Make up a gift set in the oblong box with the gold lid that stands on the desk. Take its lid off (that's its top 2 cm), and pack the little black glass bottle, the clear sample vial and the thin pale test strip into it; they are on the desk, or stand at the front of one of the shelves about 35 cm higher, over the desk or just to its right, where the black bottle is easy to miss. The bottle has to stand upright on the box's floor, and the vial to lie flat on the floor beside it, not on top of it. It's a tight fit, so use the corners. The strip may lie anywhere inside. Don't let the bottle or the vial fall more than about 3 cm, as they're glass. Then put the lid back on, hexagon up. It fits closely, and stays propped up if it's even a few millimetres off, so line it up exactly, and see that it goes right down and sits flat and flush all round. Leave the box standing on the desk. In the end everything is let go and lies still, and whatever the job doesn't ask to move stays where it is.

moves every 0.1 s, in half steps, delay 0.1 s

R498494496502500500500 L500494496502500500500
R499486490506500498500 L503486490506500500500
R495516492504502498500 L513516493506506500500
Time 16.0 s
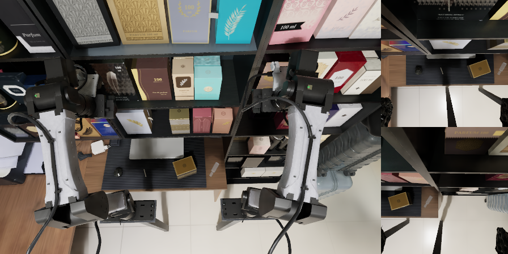C562 R554643348500587550600499502094 L421644342504588547600496498094

R490544493504506498500 L524544496506512500500
R488566497504508500500 L532564498508518501500
R489538507510508499500 L525538510512516501500
R493532516512510499500 L525534520518518501500
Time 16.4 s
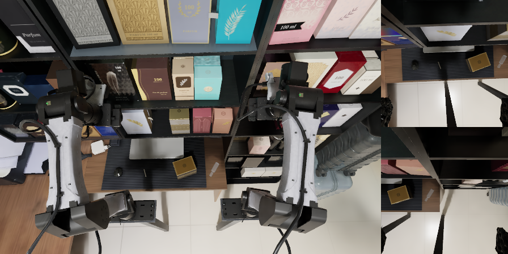C562 R553654345500589545600499501094 L424655340506590543600495495094

R493536520514512497500 L528536524520522501500
R491556515512512497500 L539556519516526501500
R493538514512510499500 L533534518516522499500
R495534518514512499500 L534532523518522499500
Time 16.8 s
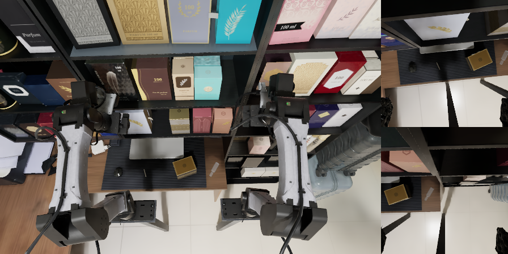C562 R551665345502590543600499498094 L427666340508590542599496488094

R495536520516514499500 L536536525520524497500
R489554515512514499500 L543554521518528497500
R493534516512512499500 L535536521516524495500
R495534520512512499495 L534534524516522495500
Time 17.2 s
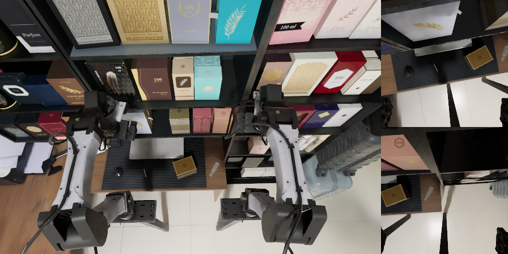C562 R549676345504591542600499494094 L430677340512590542598497480094

R496538522510512497495 L538536527516524495500
R493558518506512498500 L542556523512526495500
R495536516506510498500 L535534521512522495500
R495540518508510499500 L534536523512522495500
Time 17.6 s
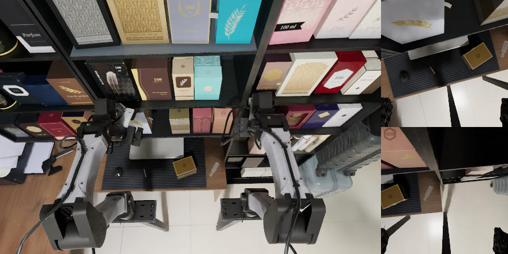C562 R547687345506591541600498490090 L434688341516590541596496472094

R493550520508512499500 L540544525514524495500
R489572513506512498500 L547568519510526495500
R493552514506512498500 L539552517509522493500
R493548520508512499495 L538546523513522493500
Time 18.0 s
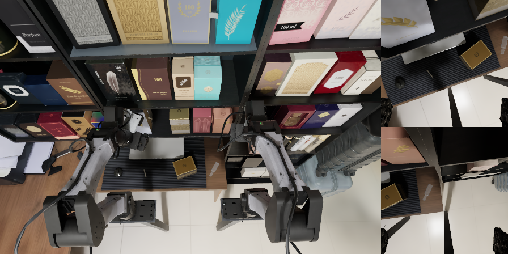C562 R546698344507592539599497487090 L438699341519590540593496465094

R492550524510512499495 L542546527517524493500
R489568517506514498494 L549564521513528493500
R493552514506512498495 L541548519511524493500
R493548520508512499494 L540544523515524493500
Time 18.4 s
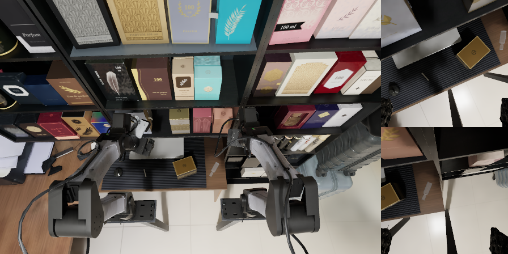C562 R544709344509593537599497484082 L442710341523590538590495457094

R492552522510514499494 L544544525517526493500
R489570517508514499500 L551562520515528493500
R491554513508512499500 L541546519513524493500
R493548520510512499494 L542544523515524491500
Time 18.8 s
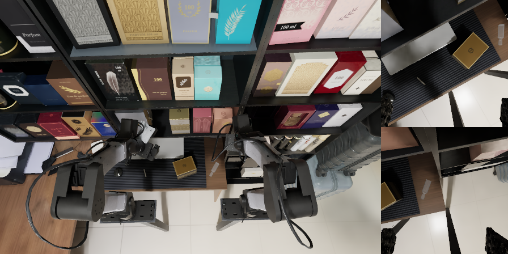C562 R543719343511593535598496481077 L445720341526589537587495450094

R490550525512512501495 L544544527517526491500
R489568519508514499500 L553562520515528491500
R491552515508512499500 L543546515513524491500
R491550519510512499495 L545542521515524491500
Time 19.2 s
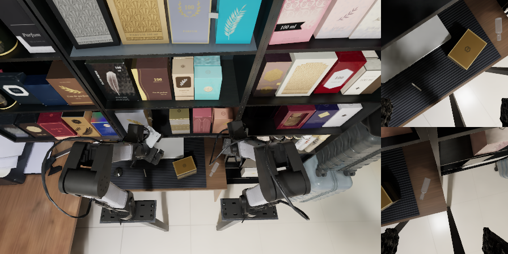C562 R541732342513594533597495477072 L450733340530589534582495442094

R490552525512512501495 L546544527517524489500
R489570519508514501495 L553562520515528489500
R491552513508512499500 L545546513513524491500
R489550519512512499494 L547542517515524489500
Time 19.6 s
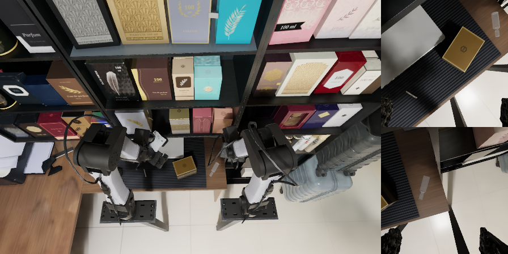C562 R539743342514594531596495473067 L453744341533589531577494436094

R488554523512512499494 L550544524517526489500
R487574517508514499500 L553564516513528489500
R491554517508512499500 L547544519513524489500
R486548529512512501495 L550536536519524487500
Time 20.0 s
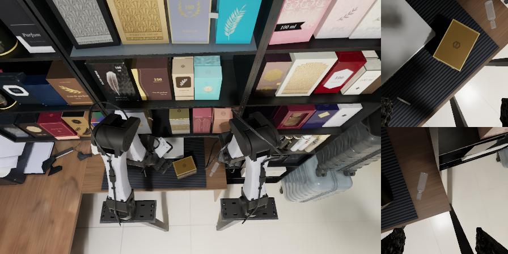C562 R538753341516594529595493470061 L457753338536589528572493431094

R483550541516512501495 L553540540521524487500
R481568539512514501500 L558560530517528489500
R486552529510512501500 L549546520511524489500
R486552531510512501495 L549544521513524489500
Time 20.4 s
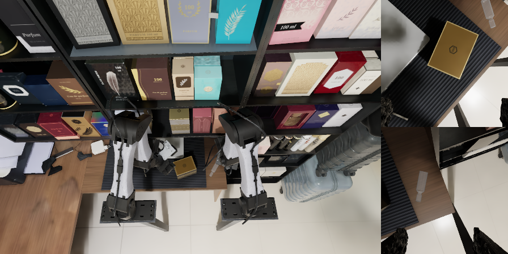C562 R536765341517594528594494466057 L462765340539588527565495424094

R486556533510512499495 L550548524513526487500
R484576527506512498500 L557568514511528489500
R489558519506510498500 L548552505507524488500
R491558517506512498500 L548550505507524488500
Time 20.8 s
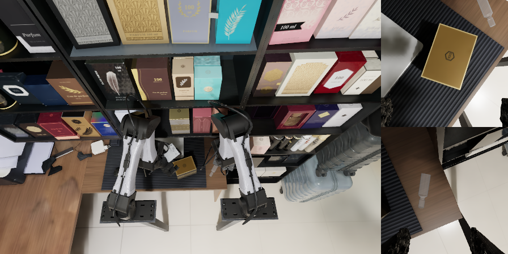C562 R534775343517594528592495462053 L466775341543587526558496419094

R488562521506512498500 L549554510507526488500
R486580521504512498500 L553570510507528488500
R491562513502510496500 L544554499505526490500
R493562512502512496500 L542556497503526490500
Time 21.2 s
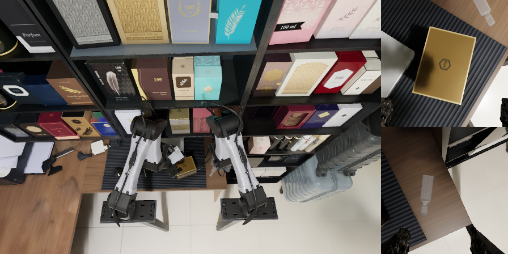C562 R532786346517594528591496459053 L471786343546586524551497414094

R493566516502512496500 L544560501503526490500
R491582515500512496500 L550578504503528490500
R498564506498510496500 L539560493501526490500
R500564502496510496500 L528554496499524492500
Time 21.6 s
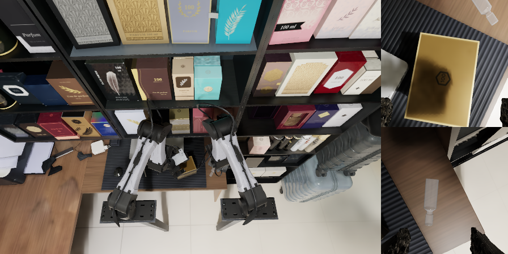C562 R529795349517594529590497456053 L475795346549584523544499410094

R500568502494512494500 L520550505497522492500
R498576502494512494500 L517554515497522492500
R503568490492510493500 L512550507492520493500
R507558480491508491500 L503536486490516495500
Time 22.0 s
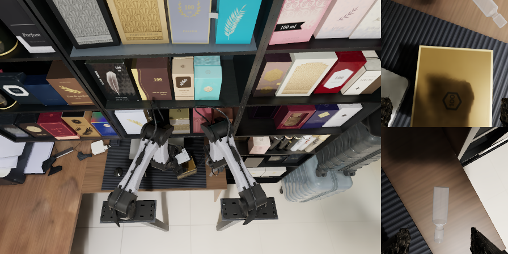C562 R527806353516594530588500452053 L478803353552582523537502407094

R512550479491508491500 L502524472488512497500
R509544481491506491500 L504516466488510495500
R511536481491506491500 L504514468488510495500
R512532479493504491500 L504514470488510495500
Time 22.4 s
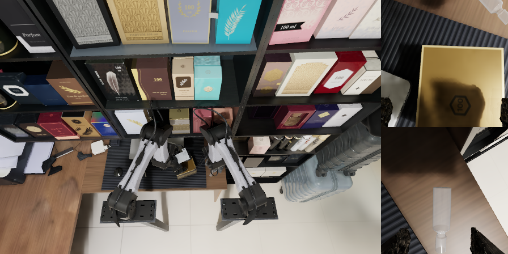C562 R526812354517594529586500450053 L478804353552583521535502407094

R512530479493504491500 L504514470488508495500
R512530477493504491500 L504510476490506495500
R511530481493504491500 L503506486494504496500
R511528481493504491500 L502500496
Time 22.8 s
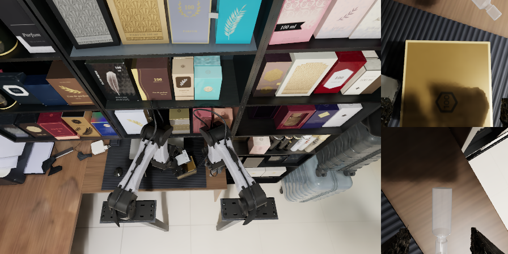C562 R526815354517594529586500449053 L478806349554583516532497405094

R511522481493502489500
R514516477493502489500 L500498504
R514514477493502489500
R516512477493502491500
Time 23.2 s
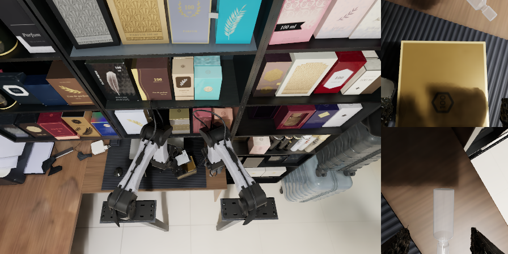C562 R525816354517594529586500449053 L478806349555582515532496405094

R516512477493502491500
R516512477493502491500
R513510481493502491500
R509506487494502494500
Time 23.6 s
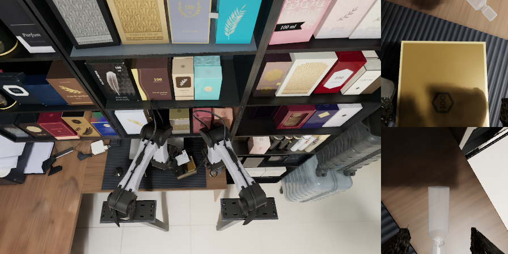C562 R527818352519595526586497449053 L478806349555582515532496405094

R502502496
hold
hold
hold
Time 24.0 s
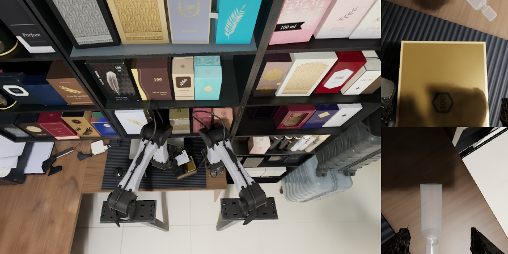C562 R527818351521595525585495448053 L478806349555582515532496405094

hold
L502504506
L501510508
L503514508
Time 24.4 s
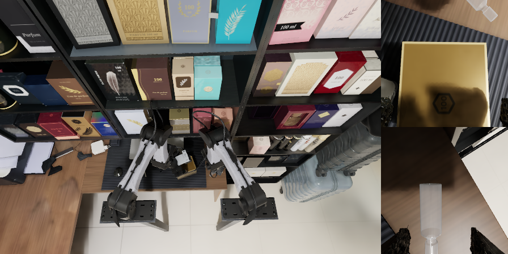C562 R527818351521595525585494448053 L479805350556582516532497405094

L498516498
L495514488
L495510486
L495508488
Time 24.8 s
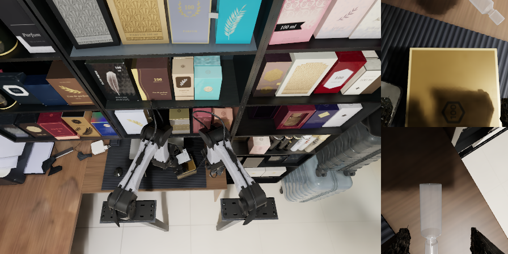C562 R527818351521595525585494448053 L479806352556581517532498405094

L497508488
L497508488
L497506490
L497504492
L498502496
